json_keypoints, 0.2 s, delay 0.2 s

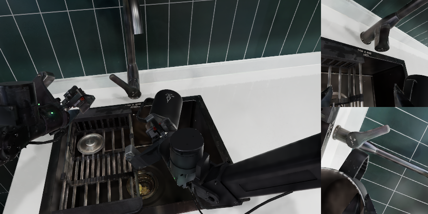R 400 -40 127, 97 22 -8, -1 40 92, 7. L 461 137 145, 76 -51 -41, -11 -72 69, 67. Camera -23 23 559, 72 -13 -68, -18 -98 0
{"right": {"points": [283.2, -66.1, 136.8, 399.9, -44.9, 114.5, 399.6, -34.1, 139.3]}, "left": {"points": [370.2, 198.0, 194.4, 456.3, 105.6, 175.3, 466.0, 168.3, 115.3]}}

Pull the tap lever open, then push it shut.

{"right": {"points": [281.2, -71.3, 124.5, 398.3, -45.3, 114.8, 395.9, -35.5, 132.0]}, "left": {"points": [370.0, 198.1, 194.1, 456.0, 105.3, 175.5, 465.9, 168.7, 114.9]}}
